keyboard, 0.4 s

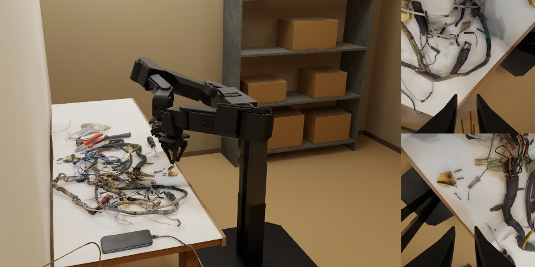R -154 659 1726, 0 100 1, -97 0 24, 24. L -94 635 1462, 0 100 1, 61 -1 79, 25. Base. Camera 798, 0 34 94, 100 0 0

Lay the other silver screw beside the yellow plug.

R> a2 r2 w1 e1
